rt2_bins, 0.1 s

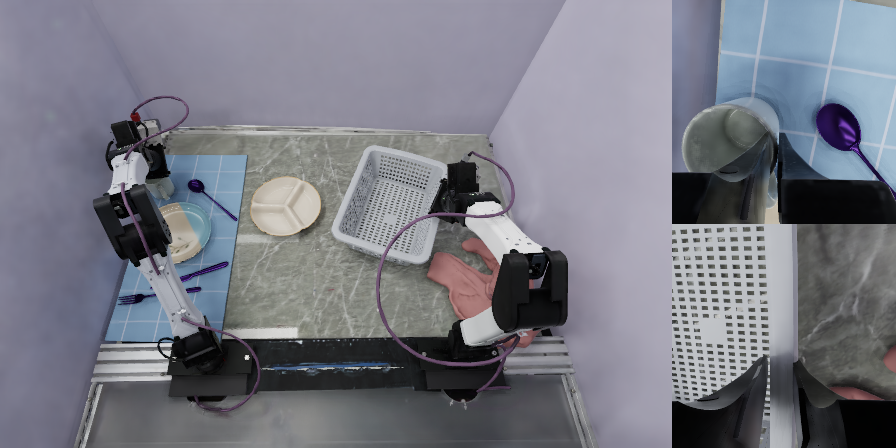R 365 -287 112, 61 -7 -79, -35 -92 -18, 20. L 527 507 86, 64 8 -76, 13 -99 1, 6. Camera -175 24 970, 50 -3 -86, -2 -100 2

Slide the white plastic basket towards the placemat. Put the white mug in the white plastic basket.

0 121 131 128 128 129 126 255 128 128 128 128 128 128 255
